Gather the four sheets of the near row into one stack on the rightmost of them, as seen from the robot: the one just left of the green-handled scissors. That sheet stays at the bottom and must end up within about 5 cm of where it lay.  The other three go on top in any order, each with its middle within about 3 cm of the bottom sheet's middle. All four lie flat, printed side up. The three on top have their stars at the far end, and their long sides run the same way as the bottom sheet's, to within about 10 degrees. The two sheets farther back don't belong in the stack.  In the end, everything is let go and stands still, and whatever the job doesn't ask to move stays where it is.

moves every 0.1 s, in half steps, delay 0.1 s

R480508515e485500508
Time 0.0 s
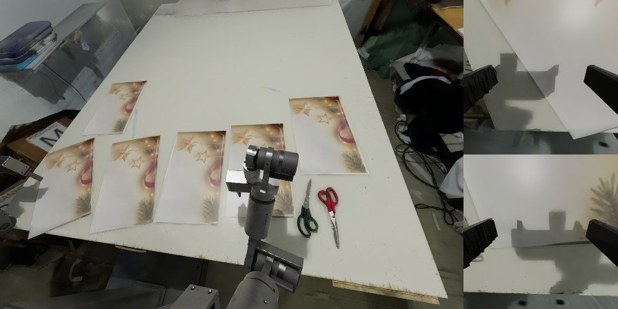C558 R501680311499600502599501487096e500662257 L235679342498600497599502486096e225663294

R431530554498498502500e447500527
R375548588497494505500e408494547
R342548598496490501500e389486556
R350534583499490496500e398480548
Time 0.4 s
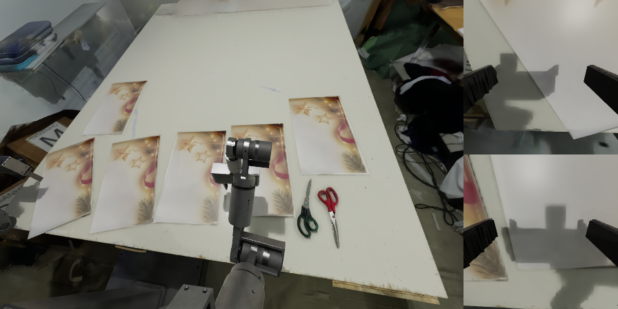C558 R482688325498600500599502490096e489662262 L235679342498600497599502486096e225663294

R398518554501492496500e432484532
R458506518e473494512
R492500503
hold
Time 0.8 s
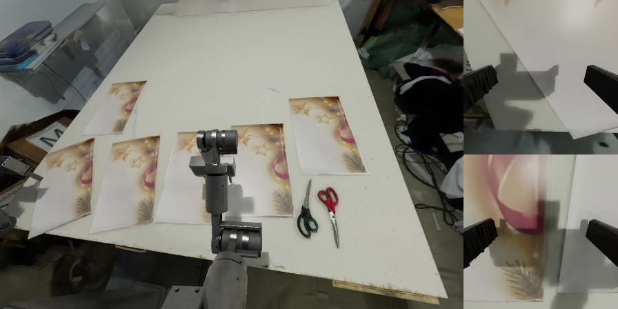C558 R465691334500600500600500494096e476659268 L235679342498600497599502486096e225663294

hold
hold
R500504500500502502460
R500506500500502502460
R500506498500500500460
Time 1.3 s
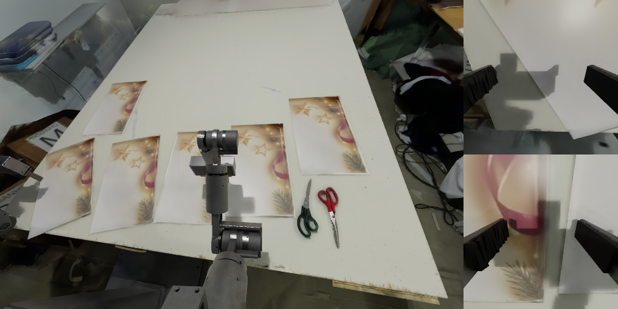C558 R465692334499600500600501493066e476659268 L235679342498600497599502486096e225663294

R500508500500500500467
R500508500500500500486
R500506498500500500495
R500510500
